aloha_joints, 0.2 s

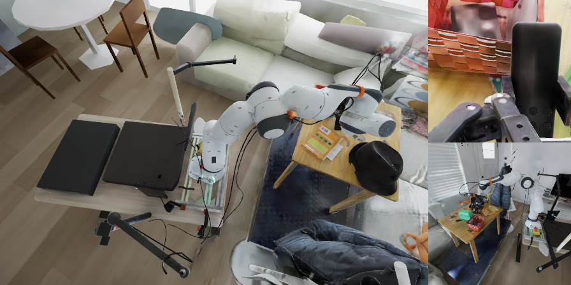R joints 9 22 4 -94 51 115 75, 643 312 624, -2 74 -67, 100 7 4, 35. Camera 68 -441 1499, -7 47 -88, 99 15 0
[0.156, 0.384, 0.072, -1.635, 0.893, 2.008, 1.311, 0.40]

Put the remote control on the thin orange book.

[0.173, 0.301, 0.048, -1.654, 0.794, 1.994, 1.487, 0.00]
